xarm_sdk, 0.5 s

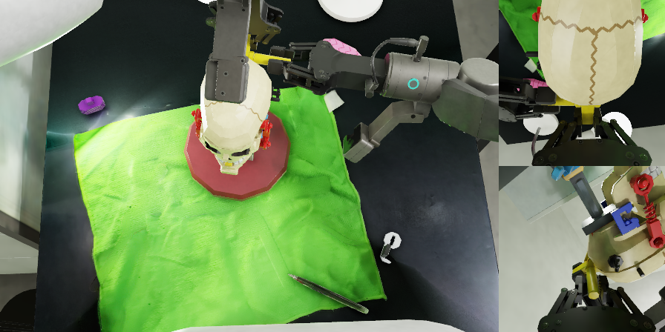R 462 -26 221, 19 98 2, -87 16 47, 21. L 490 14 226, 6 -2 -100, 18 98 -1, 14. Camera 105 19 891, 30 -1 -95, -3 -100 0
right.set_servo_cartesian([462.0, -25.6, 221.4, 88.1, 62.3, 167.6])
right.set_gripper_position(248)
left.set_servo_cartesian([489.7, 14.1, 226.3, -179.3, 3.4, 169.4])
left.set_gripper_position(163)

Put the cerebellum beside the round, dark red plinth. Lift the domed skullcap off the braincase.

right.set_servo_cartesian([456.7, -53.2, 221.3, 88.1, 62.3, 167.6])
left.set_servo_cartesian([490.6, 15.6, 226.1, -179.8, 3.4, 169.4])
left.set_gripper_position(339)
